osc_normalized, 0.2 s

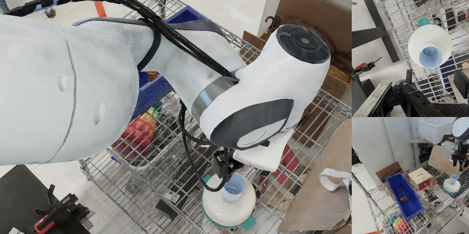R 615 -104 213, -9 3 -100, 94 -33 -9, 59. Camera 315 -229 903, 37 37 -86, 71 -71 0

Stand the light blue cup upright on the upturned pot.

done
